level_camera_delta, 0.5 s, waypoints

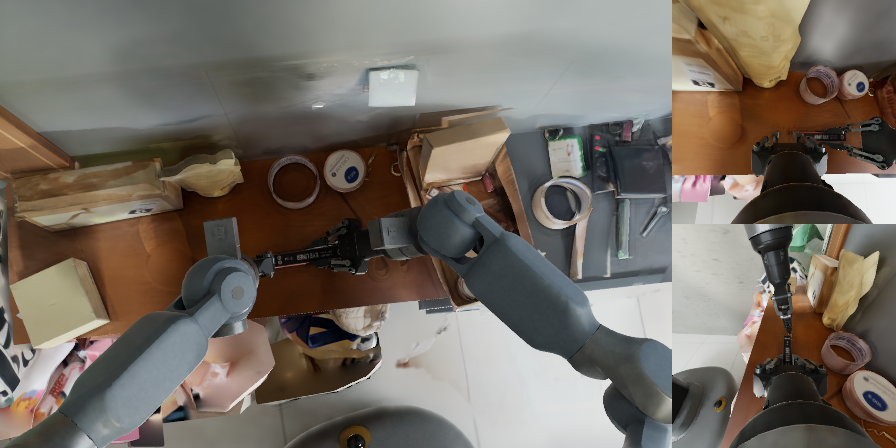R -45 1349 118, -73 68 -10, -14 0 99, 22. L -137 1338 112, 6 97 22, 99 -9 13, 36. Camera 1363, 0 99 13, 100 0 0

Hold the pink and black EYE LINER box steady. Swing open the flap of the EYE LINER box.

R500500500500500500498 L499495507500500500501
